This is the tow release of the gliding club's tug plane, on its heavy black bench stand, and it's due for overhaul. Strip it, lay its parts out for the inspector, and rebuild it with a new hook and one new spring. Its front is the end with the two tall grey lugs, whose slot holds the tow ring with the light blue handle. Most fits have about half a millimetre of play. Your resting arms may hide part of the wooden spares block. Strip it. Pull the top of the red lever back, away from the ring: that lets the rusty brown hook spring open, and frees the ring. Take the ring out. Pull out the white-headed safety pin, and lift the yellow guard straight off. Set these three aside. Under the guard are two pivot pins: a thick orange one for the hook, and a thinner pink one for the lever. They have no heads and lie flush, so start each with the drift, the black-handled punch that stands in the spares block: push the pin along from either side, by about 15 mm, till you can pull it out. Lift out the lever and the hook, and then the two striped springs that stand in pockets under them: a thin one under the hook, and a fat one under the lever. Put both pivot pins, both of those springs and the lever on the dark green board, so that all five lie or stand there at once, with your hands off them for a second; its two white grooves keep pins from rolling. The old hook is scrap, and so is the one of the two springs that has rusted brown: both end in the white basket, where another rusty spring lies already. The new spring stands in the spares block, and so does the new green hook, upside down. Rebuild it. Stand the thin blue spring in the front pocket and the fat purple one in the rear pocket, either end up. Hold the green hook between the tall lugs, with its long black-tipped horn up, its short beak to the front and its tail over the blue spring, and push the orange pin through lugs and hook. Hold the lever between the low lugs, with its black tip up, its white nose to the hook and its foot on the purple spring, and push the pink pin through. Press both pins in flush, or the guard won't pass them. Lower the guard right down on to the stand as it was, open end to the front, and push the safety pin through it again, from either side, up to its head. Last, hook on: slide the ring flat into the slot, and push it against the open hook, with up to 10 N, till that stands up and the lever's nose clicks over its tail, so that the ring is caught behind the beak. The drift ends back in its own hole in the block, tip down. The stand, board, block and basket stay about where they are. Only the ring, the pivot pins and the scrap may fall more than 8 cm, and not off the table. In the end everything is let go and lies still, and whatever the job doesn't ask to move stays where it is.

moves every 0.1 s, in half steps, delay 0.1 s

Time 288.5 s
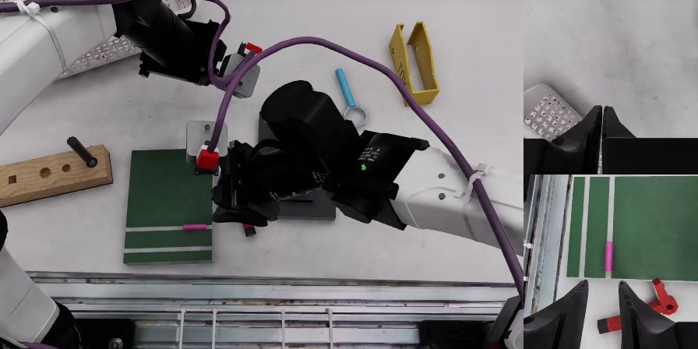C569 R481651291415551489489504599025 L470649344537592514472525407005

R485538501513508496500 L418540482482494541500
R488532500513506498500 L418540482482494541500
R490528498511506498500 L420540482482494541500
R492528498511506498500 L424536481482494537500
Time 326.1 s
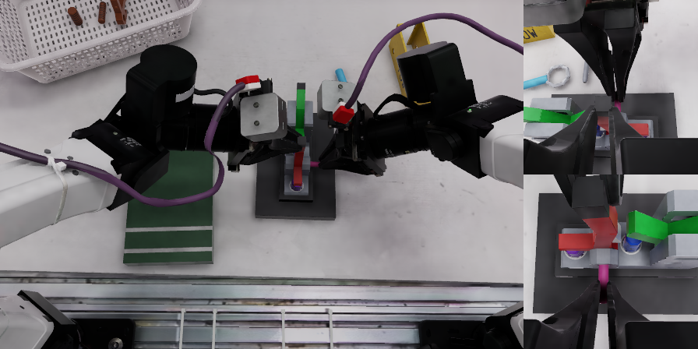C569 R519661312416555500499498600007 L513644313598518506504511401012

R494498499
R496498499
hold
hold
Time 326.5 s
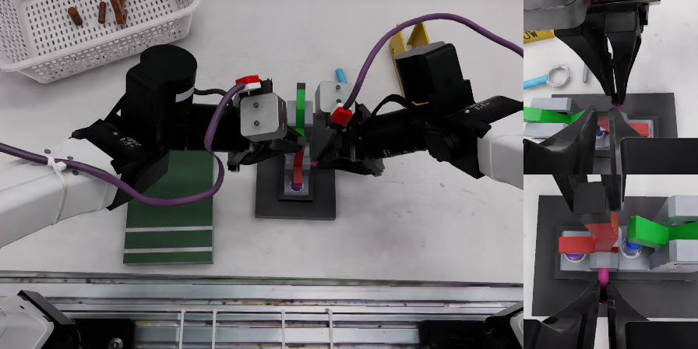C569 R518661312416555500498497600007 L513644313598518506504511401012

R496498499 L500500498
R494498499
R492498498
R492498500
R492498500
R492496500
R490496500
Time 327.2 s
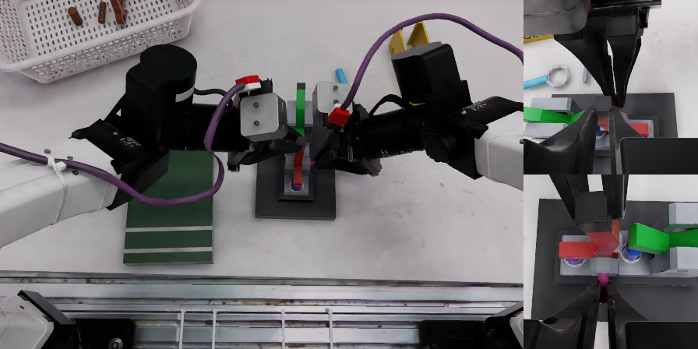C569 R517661312416554500498497600007 L512644313598518506504511401012

R489496502
R489496502
R490496500
R492496500
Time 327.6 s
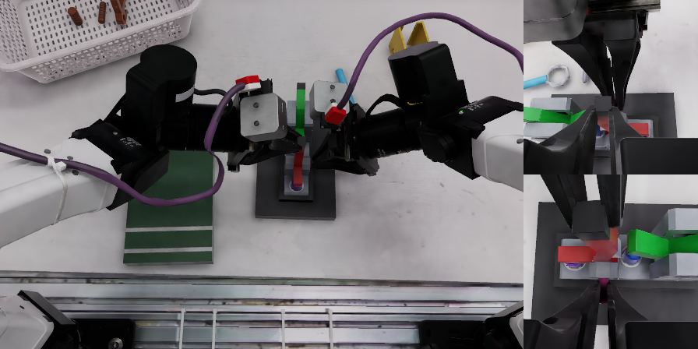C569 R516661312416554500498498600007 L512644313598518506504511401012

R494496501
R494496501
R494496501
R496496501
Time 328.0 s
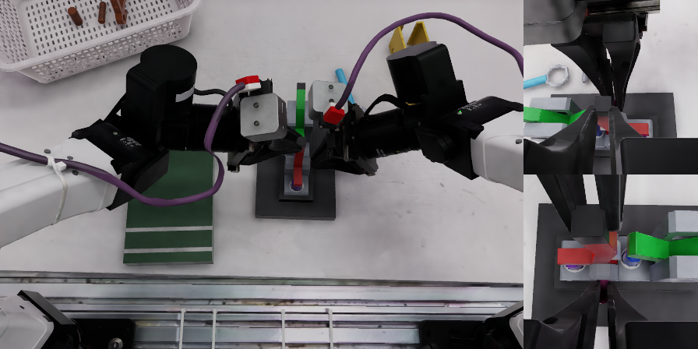C569 R516661312416554500498498600007 L512644313598518506504510401012

R496496501
R496496501
R496496501
R496496501
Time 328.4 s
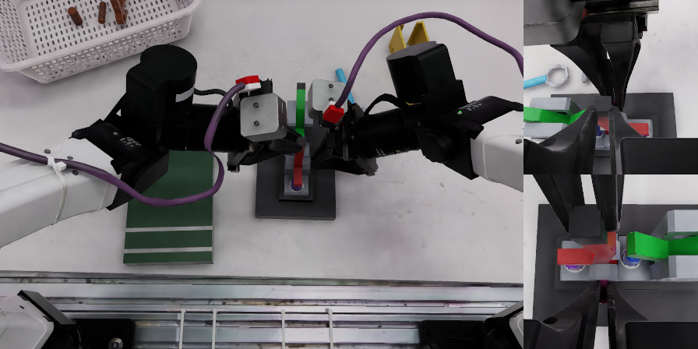C569 R516661312416554500499499600007 L512644313598518506504510401012

R496496501
R496496501
R496496501
R496496501
R496496501504498503514
R496496501504498503512
R496496501504498503510
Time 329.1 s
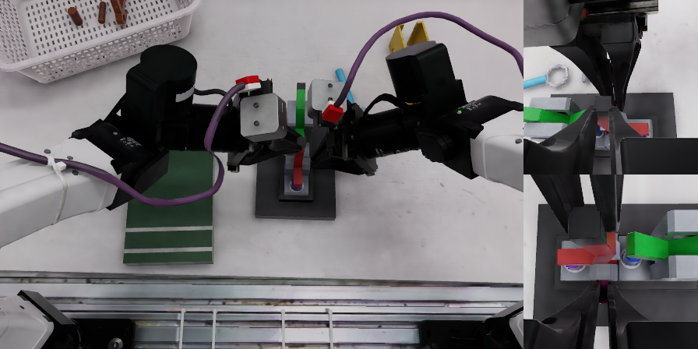C569 R516661312416555500499499600012 L512644313598518506504510401012

R497496504
R497496504
R497496504
R507500504502500498500
R517504505503500495500
R517504505
R524506505502502492500
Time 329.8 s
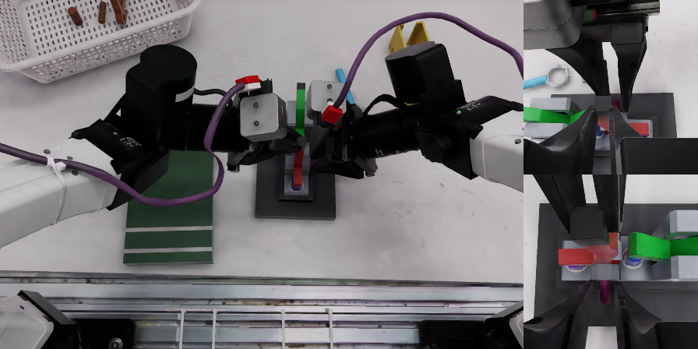C569 R516661312417555500499499600018 L512644313598518506504511401012

R530510504500502490500
R534512503498504487500
R541518500497504485500
R544522494493506482500
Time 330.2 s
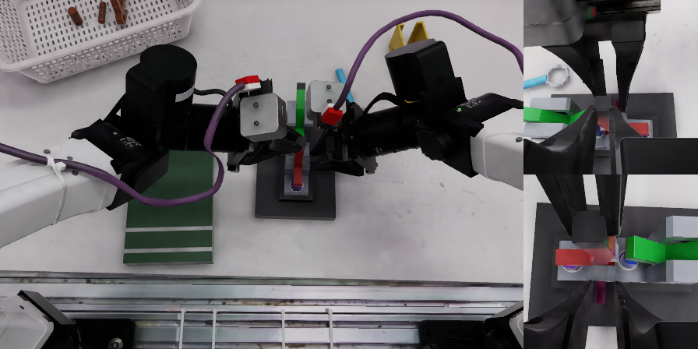C569 R516660313417555500496495600018 L512644313598518506504511401012

R550524494491506482500
R551528492489508482500
R549530489487510481500
R545530487487510483500
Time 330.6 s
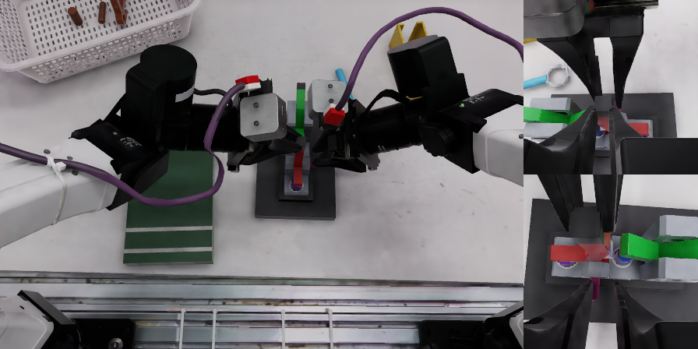C569 R517660314417556500495492600018 L512644313598518506504511401012

R544528484485510483500
R544530486485510483500
R544530484485510483500
R542528486487510483500
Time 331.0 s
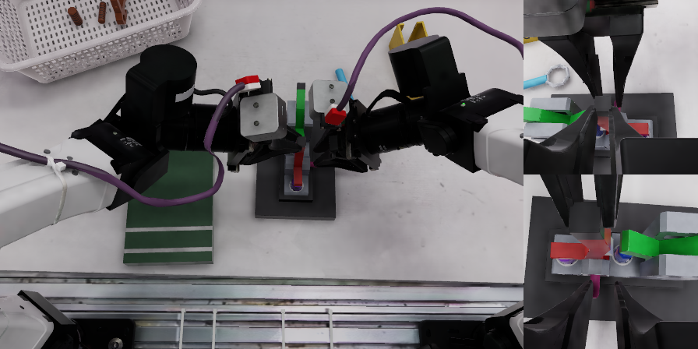C569 R517660314417556500495492600018 L512644313598518506504511401012

R536528485487508483500
R527526485489506485500
R514518480489502492500
R504508482492498498500
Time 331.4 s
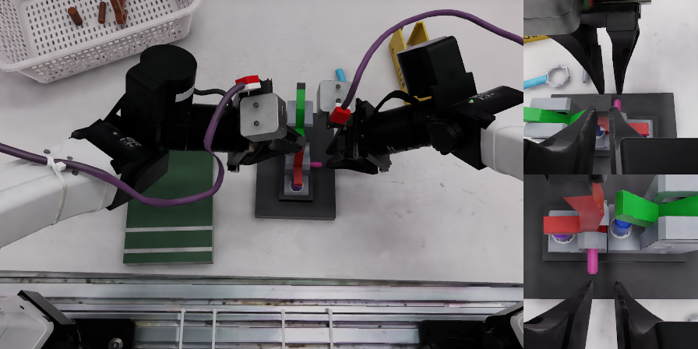C569 R522662314421562502499496600018 L512644313598518506504511401012

R498504487
R496502491
R495500493
R495500495
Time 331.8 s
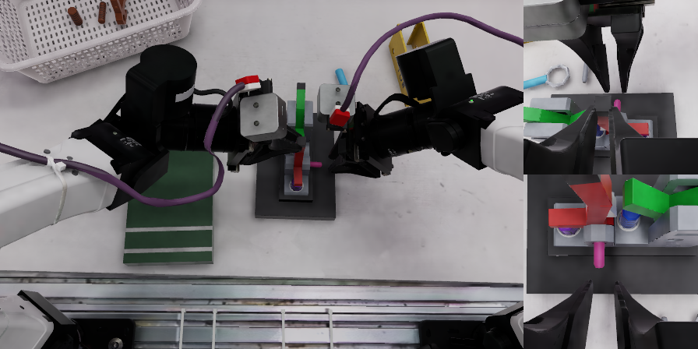C569 R523663313422563501499498600018 L512644313598518506504511401012

R495498495
R495496497
R495496497
R494496499
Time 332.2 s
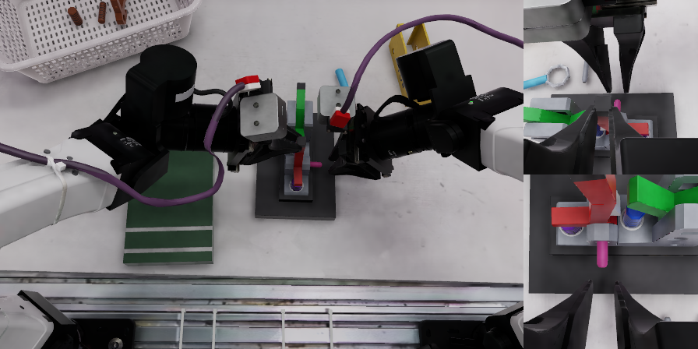C569 R523663312422563500499499600018 L512644313598518506504511401012

R496498499
hold
hold
R497498504
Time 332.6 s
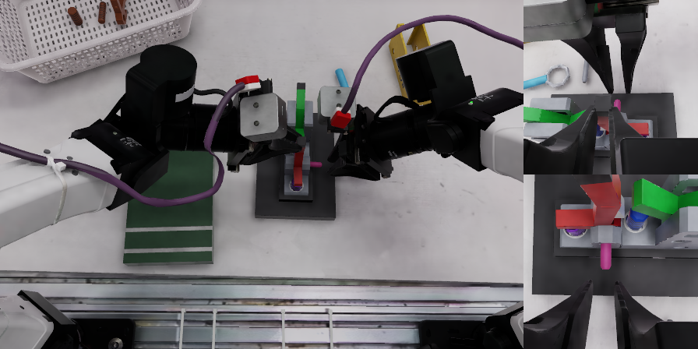C569 R523663312422562499498499600018 L512644313598518506504511401012

R499498504
R499498504
hold
hold
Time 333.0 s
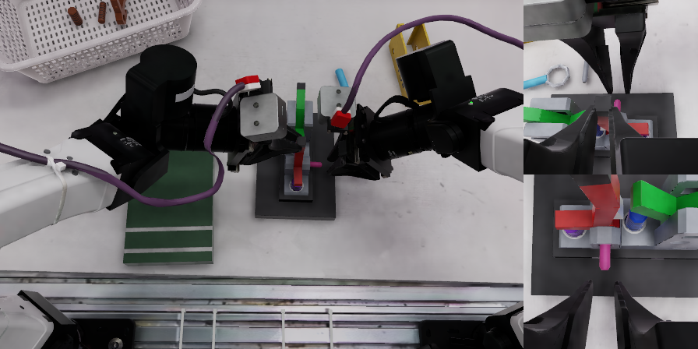C569 R523663312421562499498499600018 L512644313598518506504511401012

R494498501502500500489
R490500500502500500489
R490500500500500500493
R494500499
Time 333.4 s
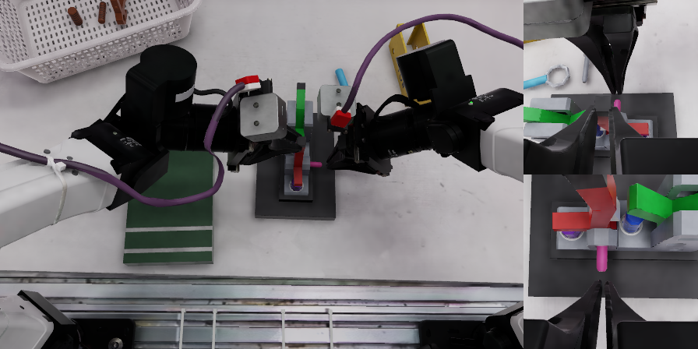C569 R522663313421561500498497600003 L512644313598518506504511401012

R496502497
R496502497
R496502497
R494502499
R496502499
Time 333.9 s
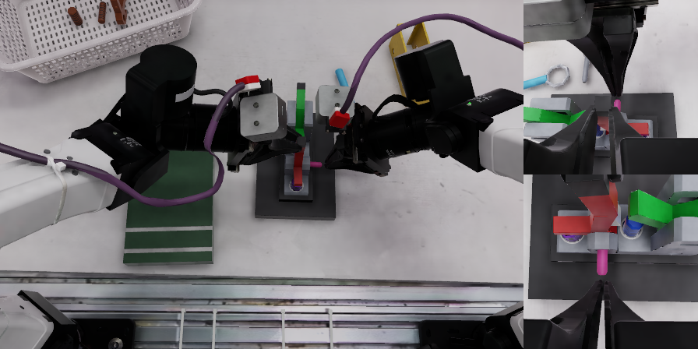C569 R521663312421561500497497600003 L512644313598518506504511401012

R498502502
R497502504
R497502504
R497502504
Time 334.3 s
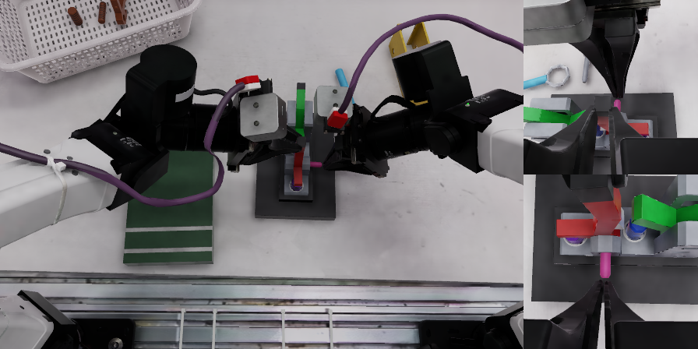C569 R521663312421561499498498600003 L512644313598518506504511401012

R499502506
R495502505 L502500500500500500528
R491500506 L500500500500500500528
R484496507 L500500500500500500525
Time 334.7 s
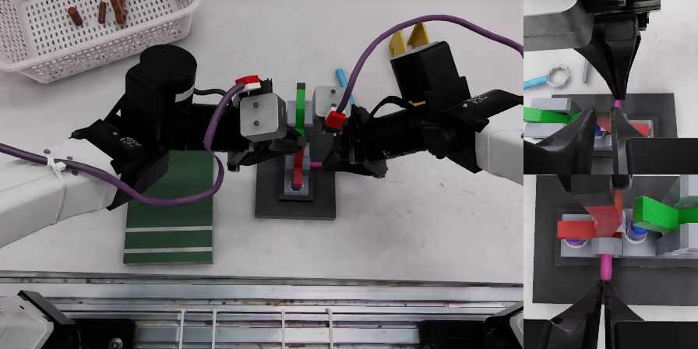C569 R520663312421561499498499600003 L513644313598518506504511401025

R484492507 L498506498
R482492511 L499508496
R479490512 L499508496
R479490514 L472502496
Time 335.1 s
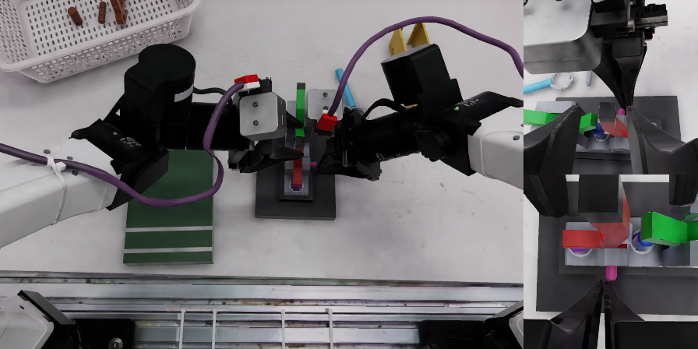C569 R518664311421562498497500600003 L513643314598517507504512401039

R479490514506502501500 L447496498
R485490515506502501500 L426494504492496498500
R489490514506502501500 L417492508491496492500
R493490515 L424500515484496487522
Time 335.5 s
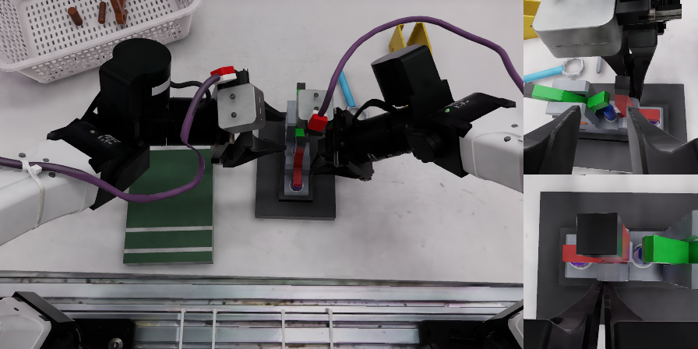C569 R516664311421562498497500600003 L505641316598516512510513401039

R493488515 L435508520481496484522
R493488513 L451502521482498480515
R493488513 L466500518484500480500
R494488511 L475506513485500483500
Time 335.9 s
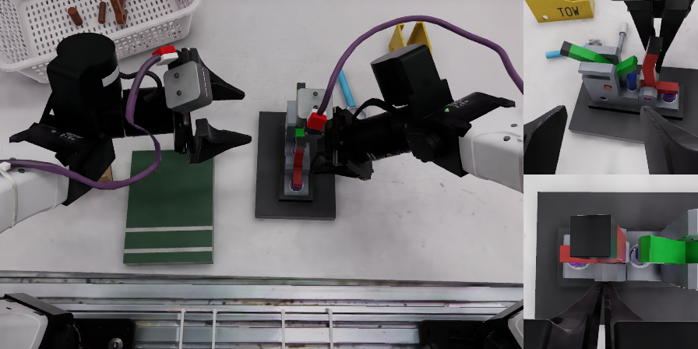C569 R516664311422562499498500600002 L494640322598510519518507402060

R494490509 L480506510487500485500
R495490507 L484506507488502487500
R495492505 L486506507488502489500
R495492505 L489508506487502491500
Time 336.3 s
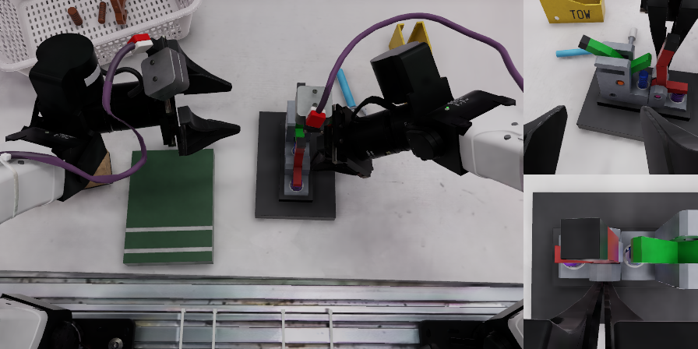C569 R516663312422563500499499600002 L490640325598504522522502402060

R495494503 L489512504487502491500
R495494503 L487512504487502491500
R495494503 L487514504489502494500
R495494503 L492514500489502496500
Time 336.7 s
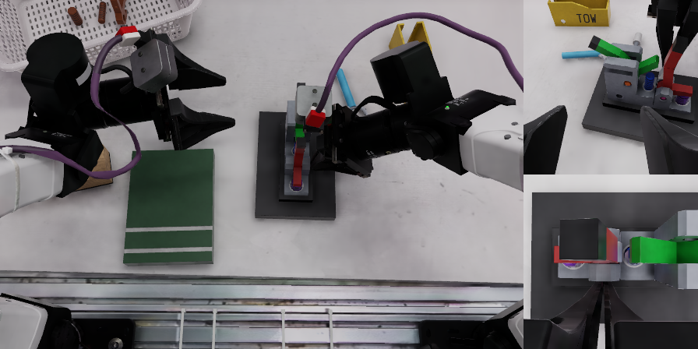C569 R516663312422563500499499600002 L488639327597501523523500403060

R495494503 L496514497491504496500
R495494503 L499516494490504498500
R495494503 L499518494490504498500
R495494503 L499518494490504500500
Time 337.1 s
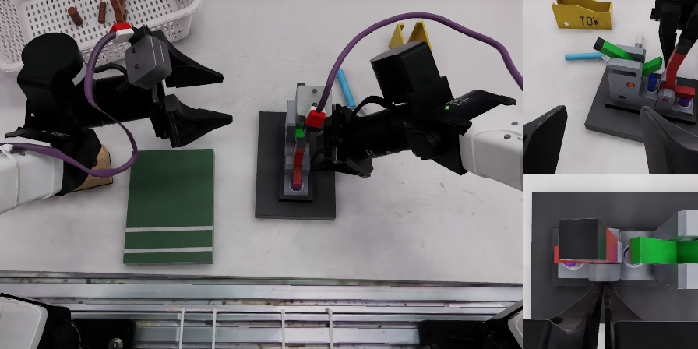C569 R516663312422563500499499600002 L488639328597499524524499403060

R495494503 L499518494492504500500
R495494503 L499518496492504500500
R496494501 L499512496494502501500
R495494503 L498506498
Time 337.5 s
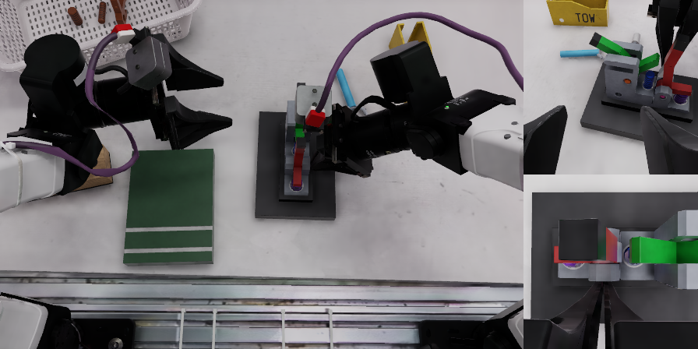C569 R516663312422563500499499600002 L487640327597500522522496403060

R495494503
R495494503
R496494501
R495494503
R520488510502506500500
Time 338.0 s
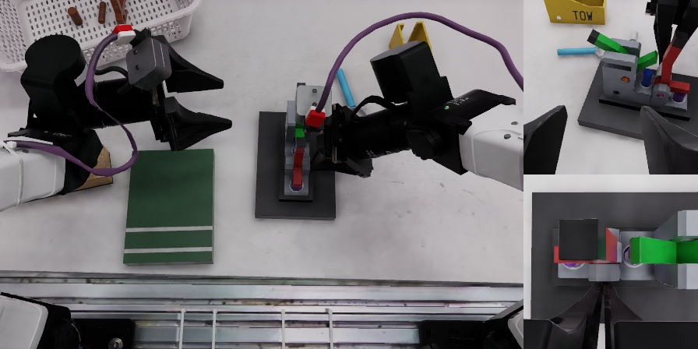C569 R516663312422563500499499600002 L487641327598500522522495403060

R547482520500514500500
R563476533497526495540
R577474542496536491540
R582488537487546485540
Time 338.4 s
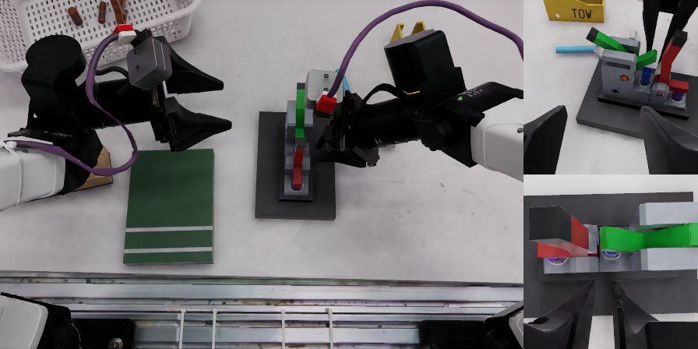C569 R518659318420560506504495600027 L487641327598500522522494403060

R584506527476554479534
R591518526468562475529
R594520529467566473514
R598520530465568473500
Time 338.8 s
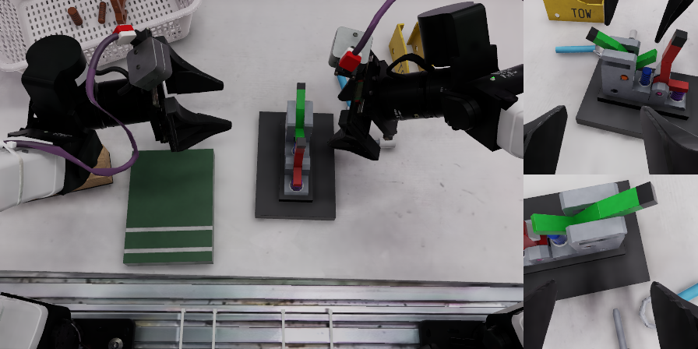C569 R524652327422559521523495597074 L487641327598500522522494403060

R598520530464570475500
R600524528464570475500
R601530524462572474500
R603536525460572474500
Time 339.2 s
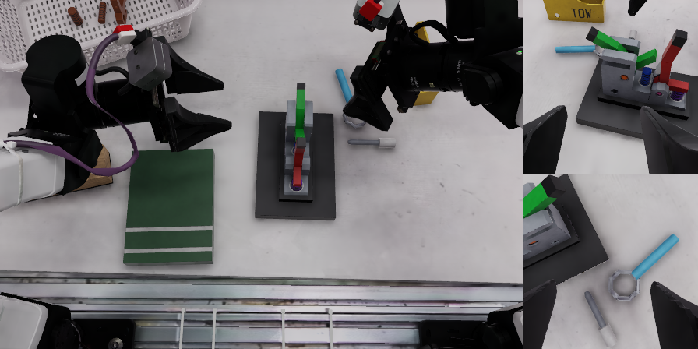C569 R532647337432563538547498588074 L487641327598500522522494403060

R604540523458572473500
R606542523458572475500
R606540519458574475500
R607538517458574475500
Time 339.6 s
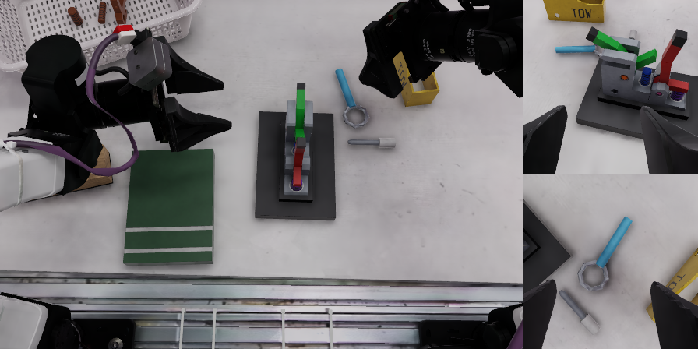C569 R539643347445568550568501573074 L487641327598500522522494403060

R607538515460574476500
R609538514460574476500
R608540509460572476500
R593544492462560478500
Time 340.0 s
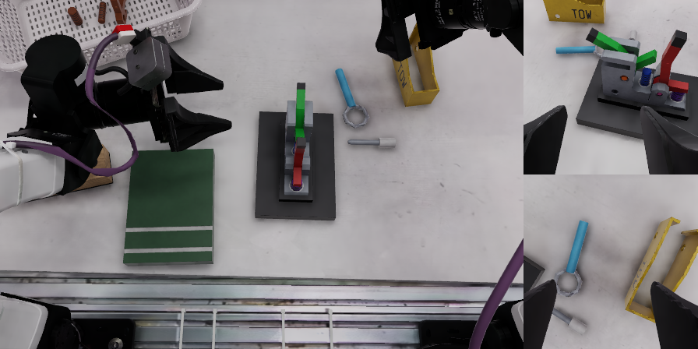C569 R547640358462573557585504552074 L487641327598500522522494403060

R589550485464554478500
R584556478465550479500
R580556479467546479500
R574562478469538480500
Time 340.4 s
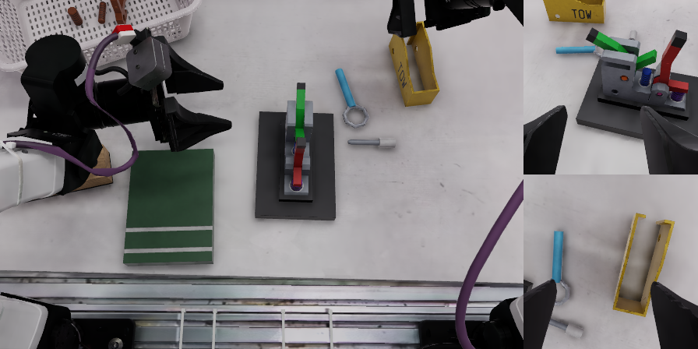C569 R552640363473577559593505536074 L487641327598500522522494403060

R565564470471532482500
R560564467473526482500
R558562465475524483500
R558560467477524483500
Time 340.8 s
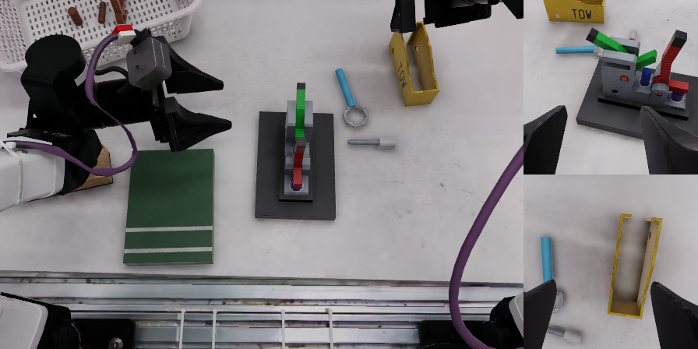C569 R554643365479579558595505529074 L487641327598500522522494403060

R557562469477524483500
R557562471477522483500
R555560468479520484500
R553552468481520484500
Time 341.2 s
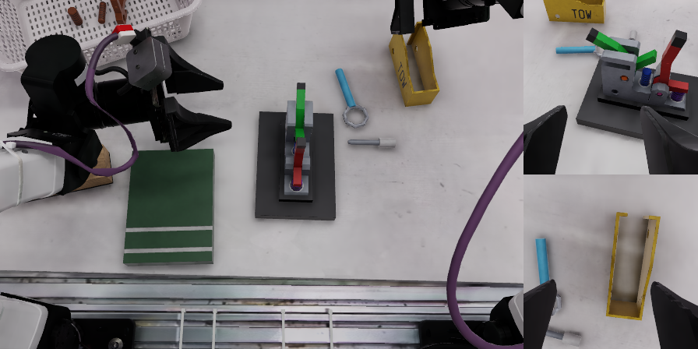C569 R555646366480580557596505527074 L487641327598500522522494403060

R552546465481518484500
R552546463481518484500
R550546463481518484500
R550546463481518484500
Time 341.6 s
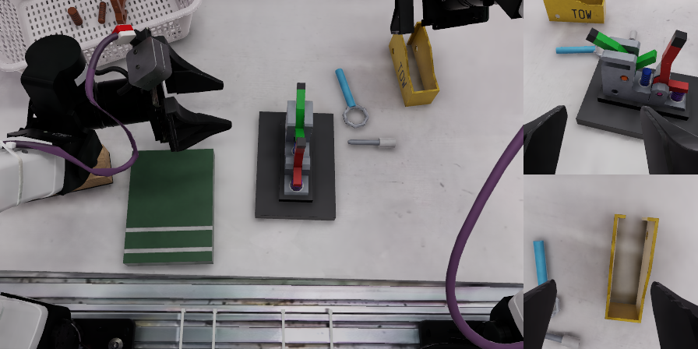C569 R555646366481580557596504526074 L487641327598500522522494403060

R546544462481516484500
R537536467482512486500
R523522476487508491500
R511512486493504495500
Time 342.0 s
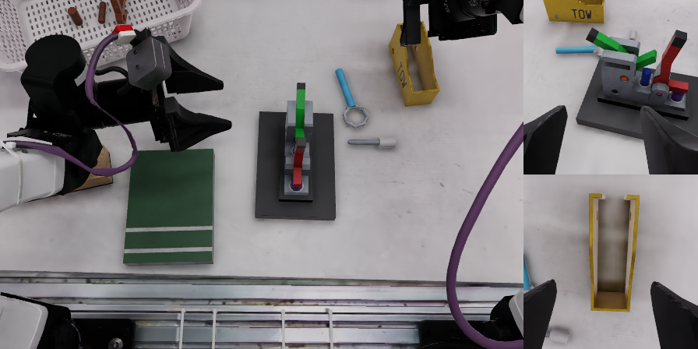C569 R560651363489584553598501520074 L487641327598500522522494403060

R504506493
R501504496
hold
hold
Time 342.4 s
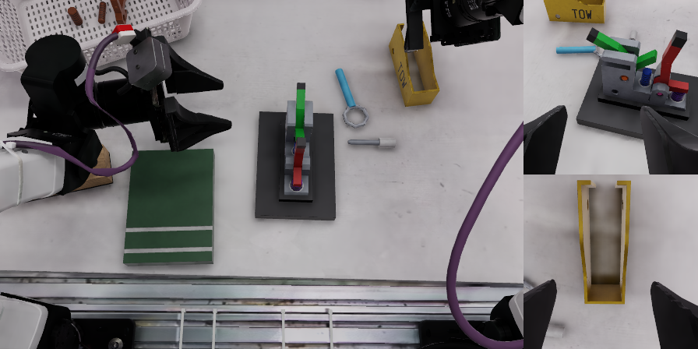C569 R562652361492586551598499518074 L487641327598500522522494403060

R496500501
R496500501
hold
R496498501
R498498502
R498498502
R498498502
R496522507
R496540511
R495544513
R494544519
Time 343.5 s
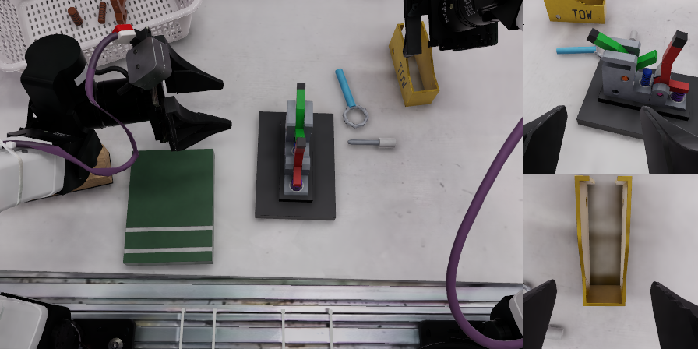C569 R562656361492586549598499518074 L487641327598500522522495403060

R496534522507500504500
R495526524509500504500
R494518521508500502500
R496514522508500502500
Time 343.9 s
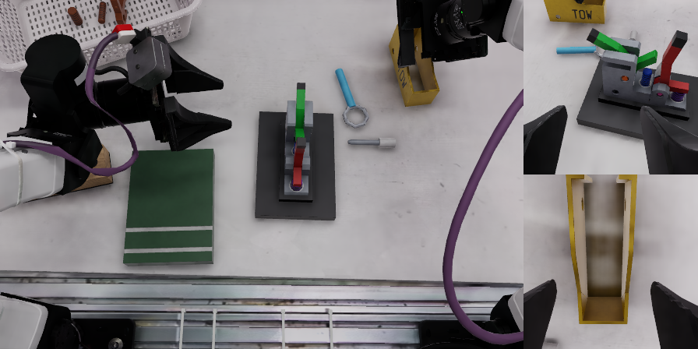C569 R562662361492587549598499518074 L487641327598500522522495403060

R496512520508500502500
R496514518505500503500
R495516515
R495518515
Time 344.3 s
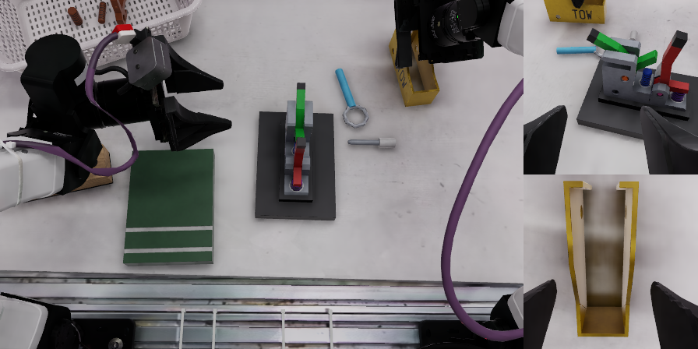C569 R561665363492586550598499518074 L487641327598500522522495403060

R497516514
R498508512
R498502512
R498498510
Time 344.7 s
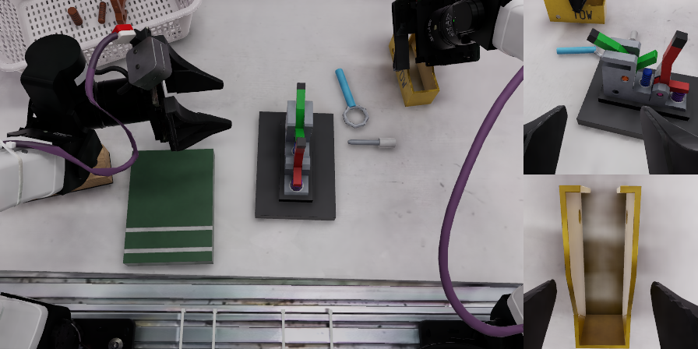C569 R561667363492586550598499518074 L487641327598500522522495403060

R498498510
R498500508
R498500508
R499500506
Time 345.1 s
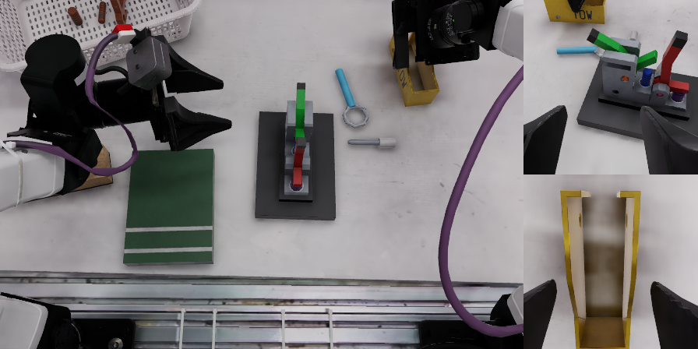C569 R561667364491585551598499518074 L487641327598500522522495403060

hold
hold
hold
hold
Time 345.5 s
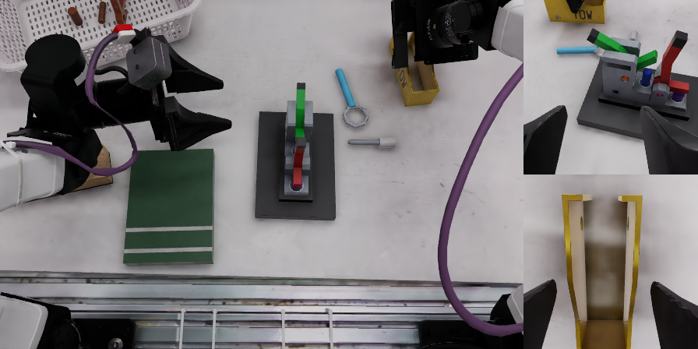C569 R561667364491585551598500518074 L487641327598500522522495403060

hold
R502498500500500498460
R500498500500500498460
R500498500500500498469
R500498500500500500486
